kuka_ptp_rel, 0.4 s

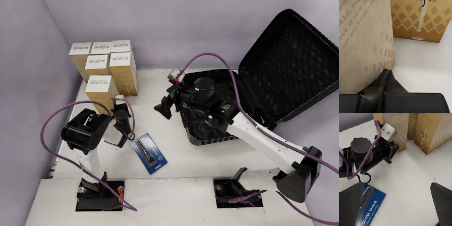R joints 42 77 69 -6 -18 -4, 283 24 319, 48 85 -22, 87 -49 0, 94. L joints -20 110 28 73 -37 -4, 415 263 64, 95 29 -14, 29 -96 -4, 0. Camera -108 10 852, 52 -2 -85, -1 -100 1

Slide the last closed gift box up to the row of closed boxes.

R: GRIP(94.2)
L: PTP_REL {A1 0.16, A2 -0.43, A3 -0.20, A4 -0.25, A5 0.48, A6 -0.30}
